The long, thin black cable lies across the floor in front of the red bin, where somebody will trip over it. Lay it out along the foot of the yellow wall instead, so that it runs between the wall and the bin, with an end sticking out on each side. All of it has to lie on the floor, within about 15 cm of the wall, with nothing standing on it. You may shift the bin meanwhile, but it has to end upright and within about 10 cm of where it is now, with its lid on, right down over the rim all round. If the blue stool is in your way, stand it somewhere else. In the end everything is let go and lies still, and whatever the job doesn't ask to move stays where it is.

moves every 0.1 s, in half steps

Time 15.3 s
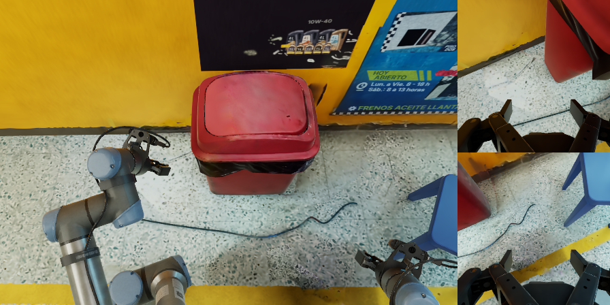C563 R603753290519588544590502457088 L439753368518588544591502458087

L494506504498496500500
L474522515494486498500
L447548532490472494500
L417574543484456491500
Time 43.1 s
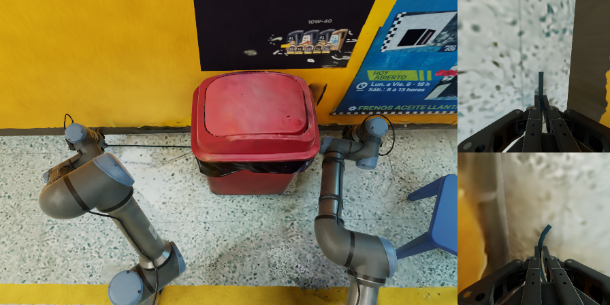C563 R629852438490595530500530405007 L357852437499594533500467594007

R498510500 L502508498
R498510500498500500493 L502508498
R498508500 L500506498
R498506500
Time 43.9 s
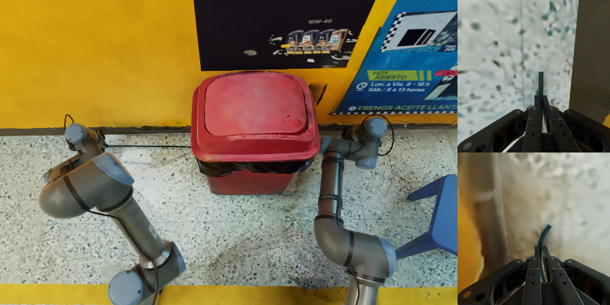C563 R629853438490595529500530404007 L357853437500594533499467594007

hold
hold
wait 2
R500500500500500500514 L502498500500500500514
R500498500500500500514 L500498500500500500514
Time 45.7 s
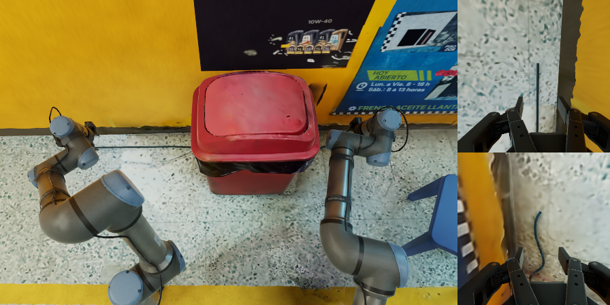C563 R628824428490595529500529404062 L357824427500595532499468595061

R503430474500500500510 L497430478502500502511
R504468488 L498468492
R502496500 L498496502
hold
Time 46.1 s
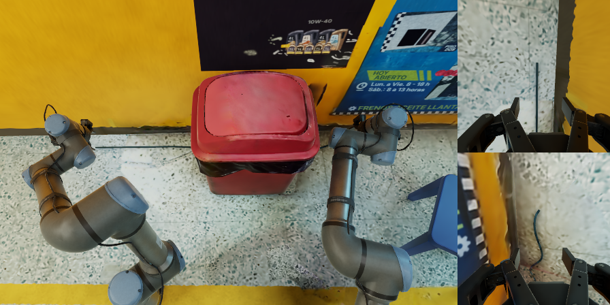C563 R628818425490595529500529404067 L357818425500595532500468595067

hold
hold
hold
hold
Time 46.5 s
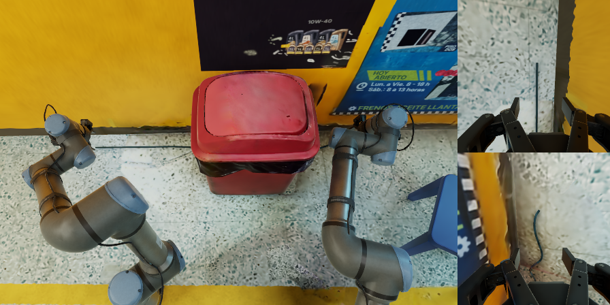C563 R628818425490595529500529404067 L357818425500595532500468595067

hold
hold
hold
hold
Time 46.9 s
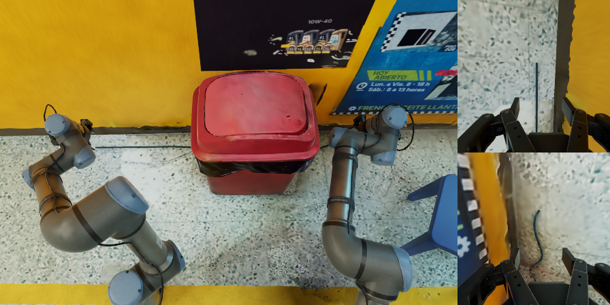C563 R628818425490595529500529404067 L357818425500595533500467595067

hold
hold
hold
hold
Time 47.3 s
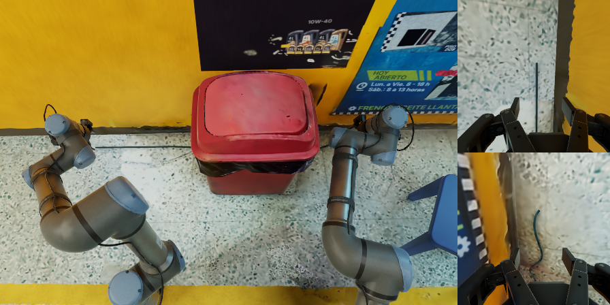C563 R628818425490595529500529404067 L357818425500595533500467595067

done
